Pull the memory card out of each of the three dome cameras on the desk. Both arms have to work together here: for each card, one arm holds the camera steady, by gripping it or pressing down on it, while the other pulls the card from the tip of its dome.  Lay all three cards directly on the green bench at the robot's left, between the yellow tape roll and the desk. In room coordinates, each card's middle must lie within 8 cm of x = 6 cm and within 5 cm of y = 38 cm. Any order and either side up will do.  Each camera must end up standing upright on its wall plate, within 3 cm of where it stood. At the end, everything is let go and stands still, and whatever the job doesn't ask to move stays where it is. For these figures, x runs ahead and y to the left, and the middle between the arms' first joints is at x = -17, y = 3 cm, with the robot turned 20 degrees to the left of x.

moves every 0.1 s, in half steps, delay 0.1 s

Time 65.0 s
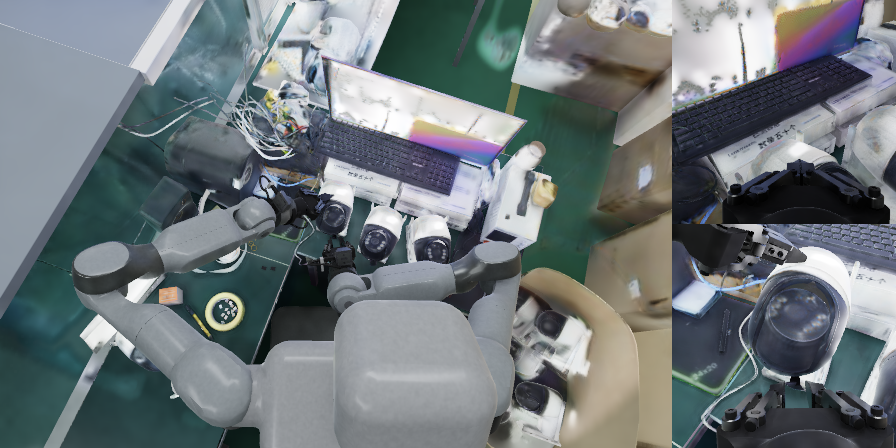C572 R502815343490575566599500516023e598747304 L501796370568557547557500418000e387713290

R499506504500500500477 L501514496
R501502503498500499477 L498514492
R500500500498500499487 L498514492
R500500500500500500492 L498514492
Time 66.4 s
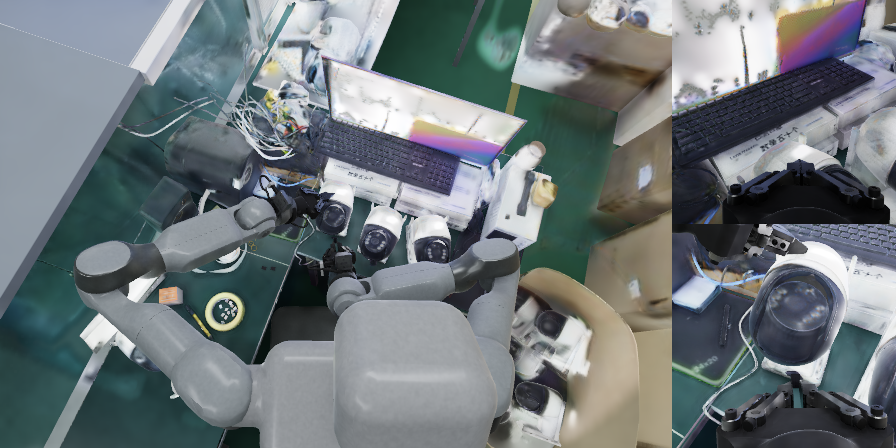C572 R502814339491575565599499515010e596744307 L502796371568556547557500418000e387713290

R493452478 L498458492
R491454496506494499492 L502460494e490498486
R493472510508494498492 L507476500e495506492
R500496500 L505498496
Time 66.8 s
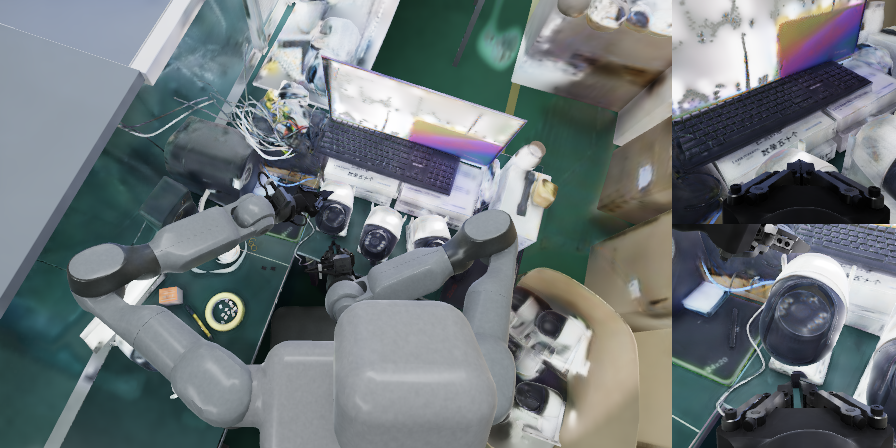C572 R501808336490575565599500515010e590728317 L501791370567557547557500418000e386712289

L502498497
L501496498
L503496499
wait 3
R491500499500490500492 L500492500
R483502496500482500492 L497486501
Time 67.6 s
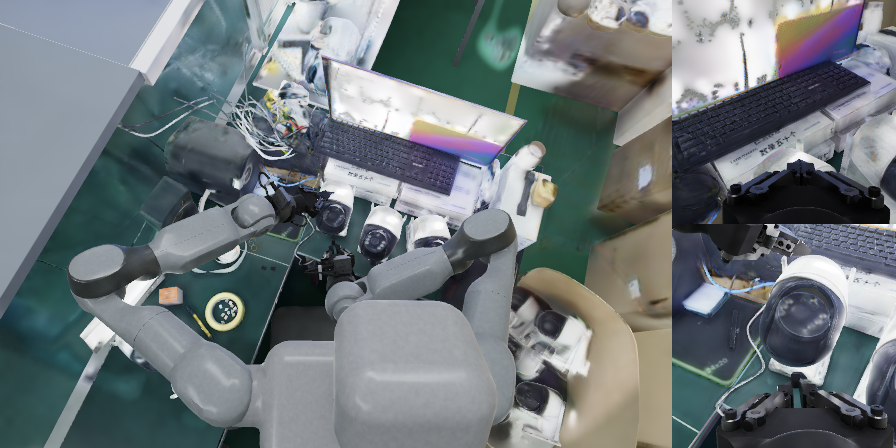C572 R501808336489575565599500517010e590727318 L501791370568557546557500418000e386713288

R481504497502474501492 L496482502
R474506495503468502492e515458507 L495482504
R477508495503468499492e515452507 L495480504500502500540
R475504498503466499492 L493478503500500500540
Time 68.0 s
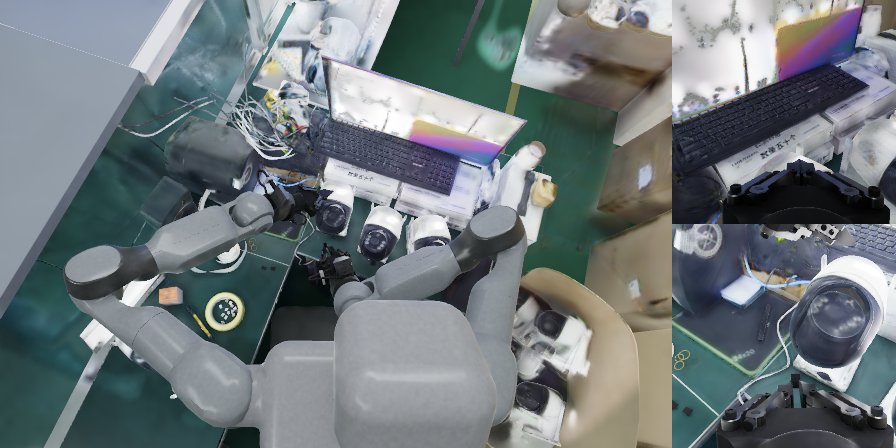C572 R495809334475574562593501537010e593722318 L501788370568557546556499417004e385711287

R472506496503466502492 L492478505500500500540
R474510495503466502492 L493478503500500500540
R472516491503466499492 L494478506500500500540
R470518495503466499492 L495478504500500500537
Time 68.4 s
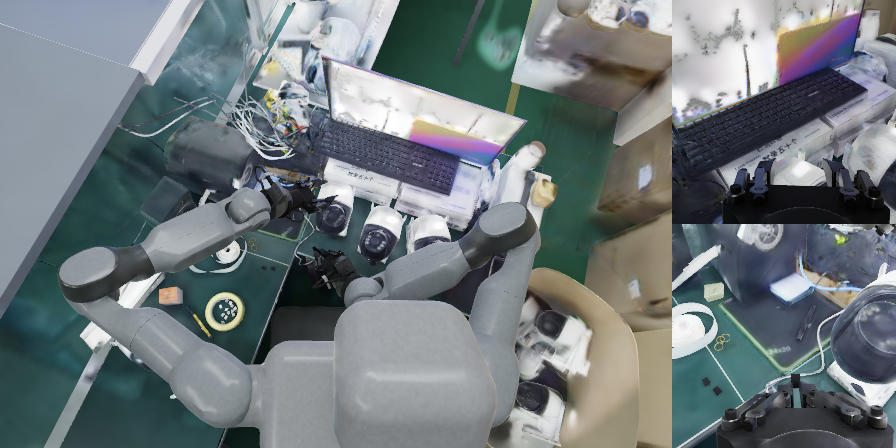C572 R487810332457572554580502560010e596717318 L500784370568558545556499417060e384710286

R462522492502466501492 L495476504500500500522
R462526492504468501492 L493476503500500500509
R458532487504468501492 L493476503e493502488
R454538479503466499492 L493478503e495502490
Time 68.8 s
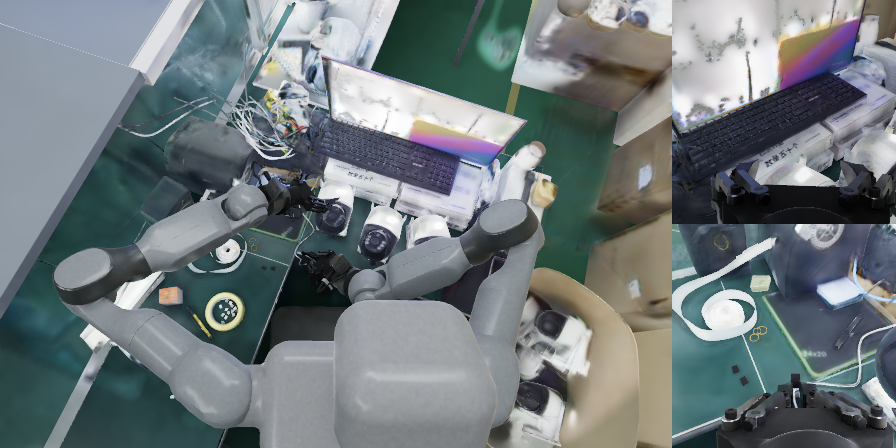C572 R479814329444570543562502578010e596714319 L499779371568558545556499417089e383708285

R453540481503468499492 L495478504
R451540480502468501492 L493480503
R450540477502468501492 L494476506
R452542478503470499492e468526505 L493478503
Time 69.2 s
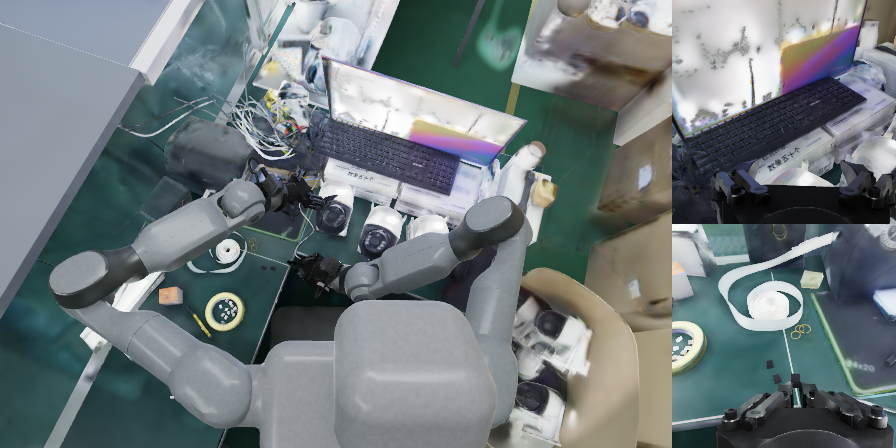C572 R468821324434569529541501591010e590715321 L498775371568558545556499417089e382708284

R452542478503472499492e469530504 L496486502
R454540479502474501492 L499494502
R461540487502480501492
R471542493500488500492
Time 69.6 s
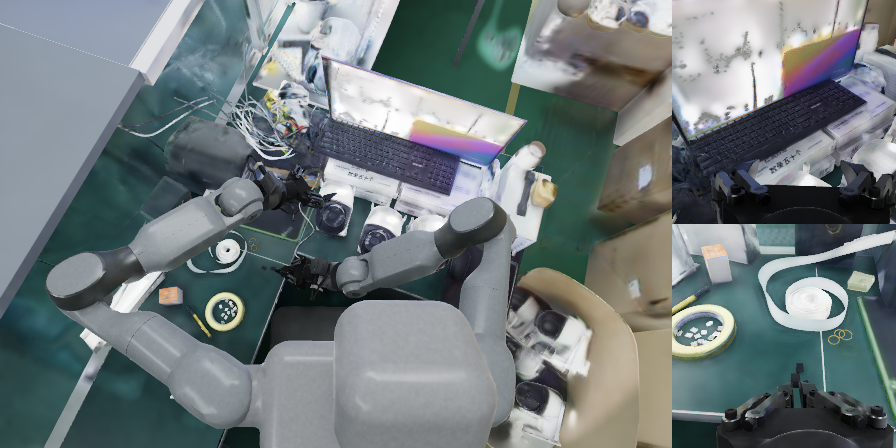C572 R459829320428568516522499598010e583719322 L497773372568558545556499417089e382707283

R480542494500494500492e489546491
R483538496e497552486
R489534498
R490530501 Le501488503
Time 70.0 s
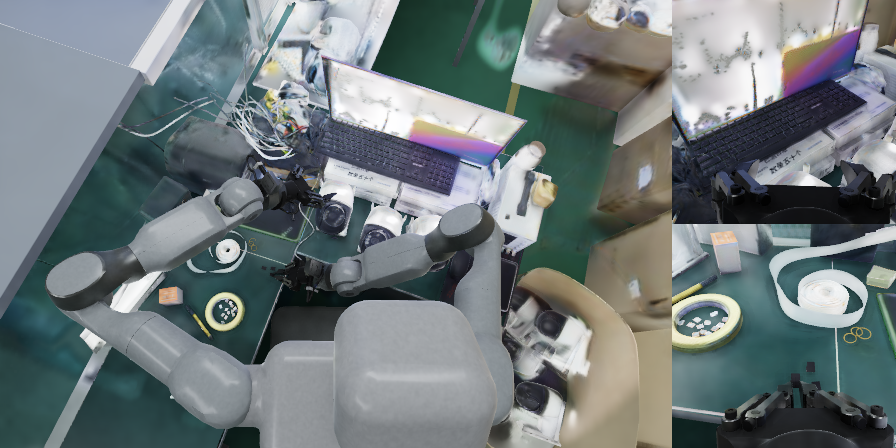C572 R455836319428568514517499598010e580726321 L497773372568558545556499417089e382707283

R492516502500500500515 Le501486503
R496506499500500500515e514522490
R500498500500500500513e522522488
R502496501
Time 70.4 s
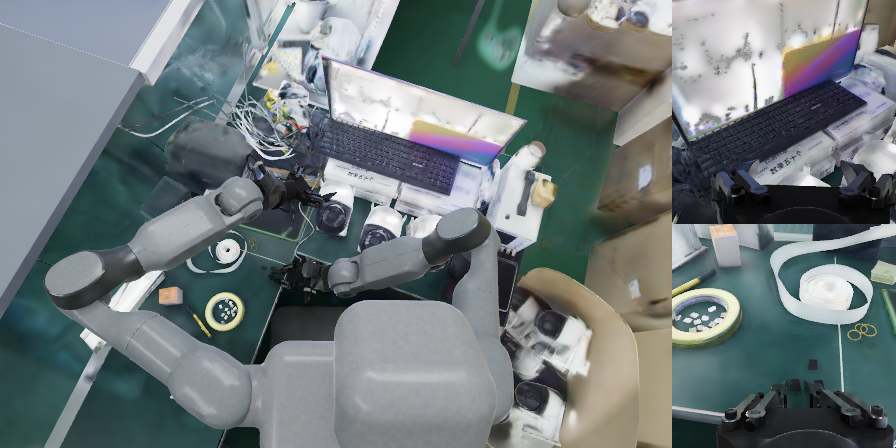C572 R453839319428568514517498599022e579730320 L497773372568558545556499417089e382706284

R506480499497500501540
R510466495498500499540
R522456500500500500540e541482496
R528452497500500500536e550482492
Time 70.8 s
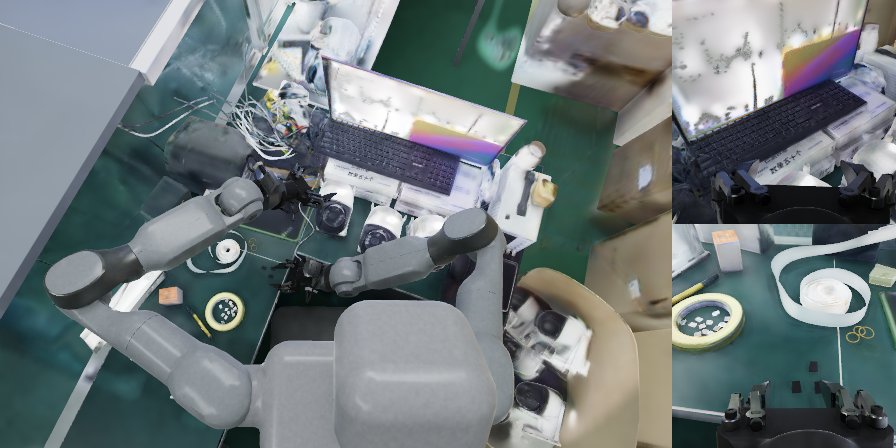C572 R455834318428568513517499599060e583729319 L497773372568558545556499417089e382705284

R535458497500502500524
R530464498499502502512
R524472499
R516484501
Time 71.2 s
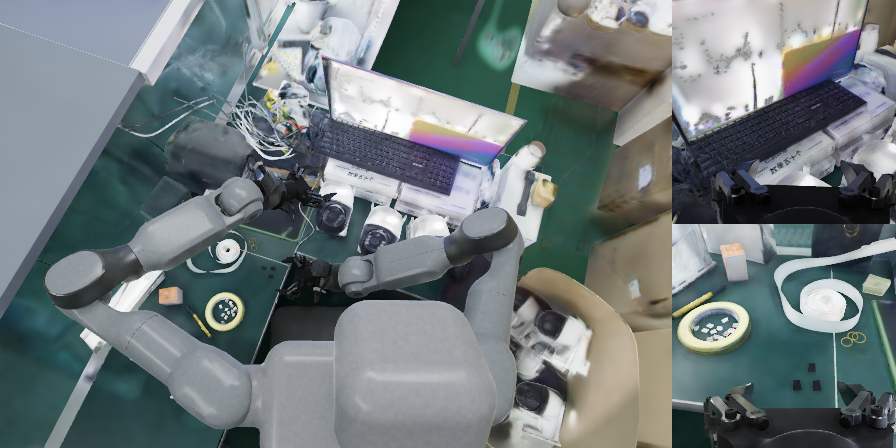C572 R460826316428568513517500599089e591725318 L497773372568558545556499417089e382705284

R514488500 Le501488503
R514488500 Le501488503
R514488500
R513490499
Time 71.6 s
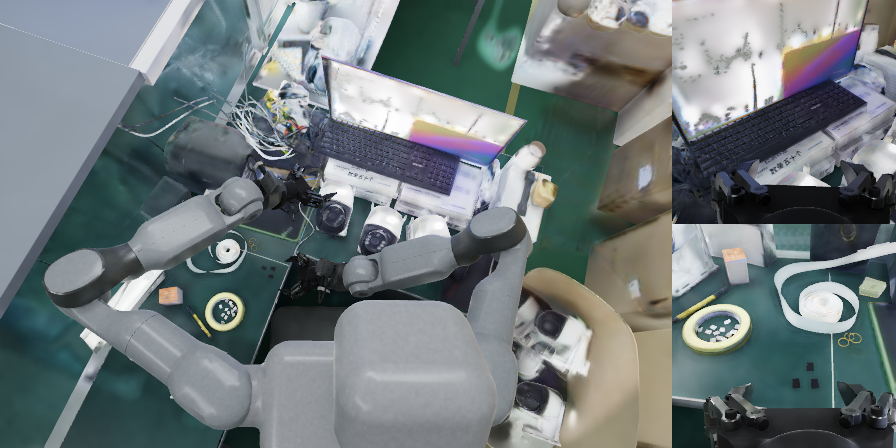C572 R463823316427568513517500599089e594723317 L497773372568558545556499417089e382704284

R511494498
R510494499
R510494499
R509494501
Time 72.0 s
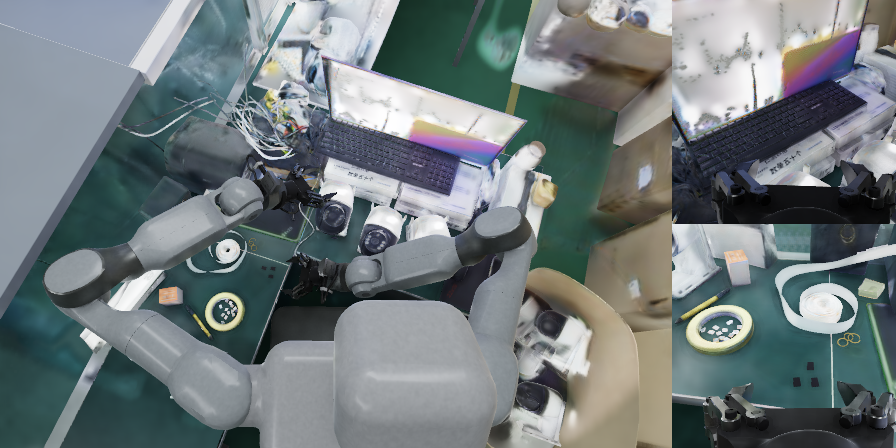C572 R464822315427568513517500599089e596721317 L497773372568558545556499417089e382704284

R509496501
R506498502
R504502501
hold
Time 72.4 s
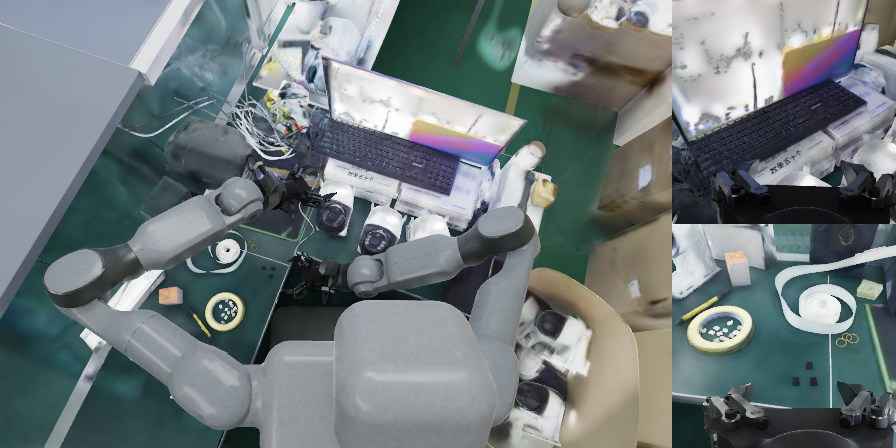C572 R465821315427568513517500599089e597721317 L497773372568558545556499417089e382704284

hold
hold
hold
hold
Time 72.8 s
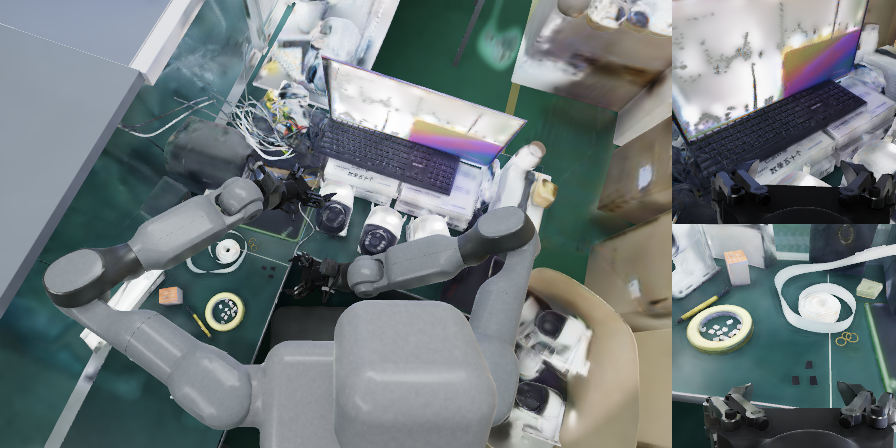C572 R466821315428568513517500598089e597721317 L497773372568558545556499417089e382704284

hold
hold
hold
hold
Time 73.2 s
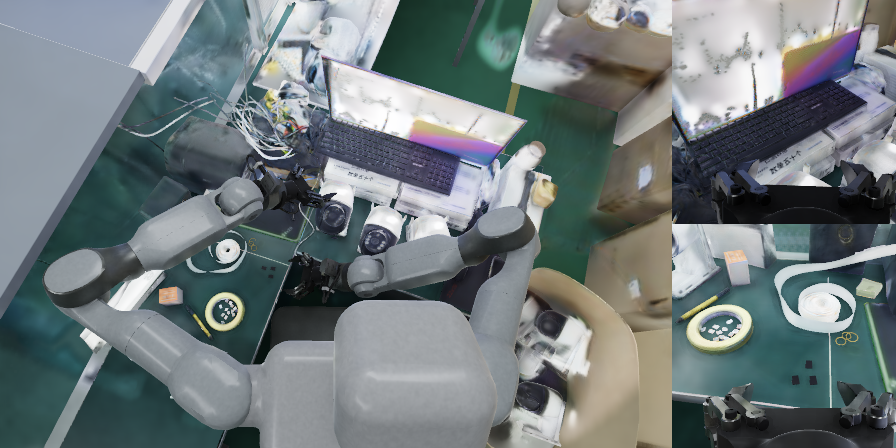C572 R466821315428568513517500598089e597721317 L497773372568558545556499417089e382704284

hold
hold
hold
hold
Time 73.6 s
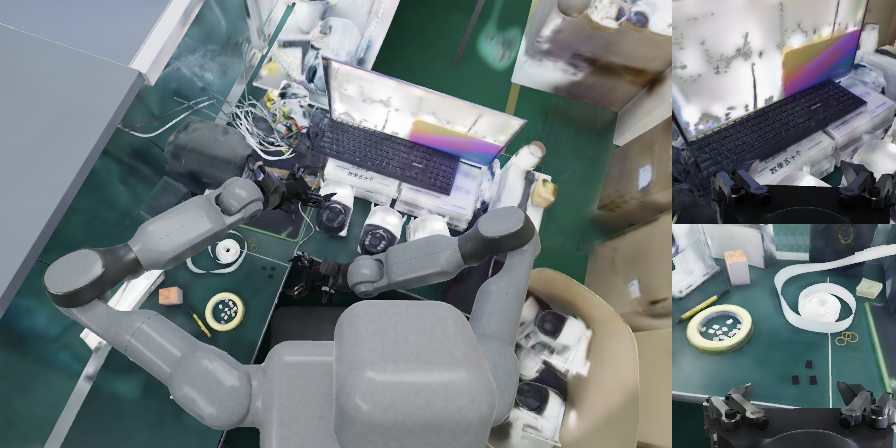C572 R466821315428568513517500598089e597721317 L497773372568558545556499417089e382704284

done
